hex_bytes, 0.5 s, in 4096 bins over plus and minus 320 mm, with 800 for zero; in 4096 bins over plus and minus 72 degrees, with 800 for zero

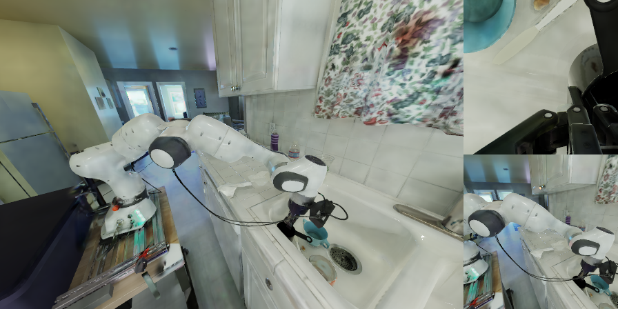R 230 543 418, -10 99 8, -77 -3 -64, 5. Camera 656, -2 39 92, 100 6 0

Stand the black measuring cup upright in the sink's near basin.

81C8018D47FD8037FDFFB
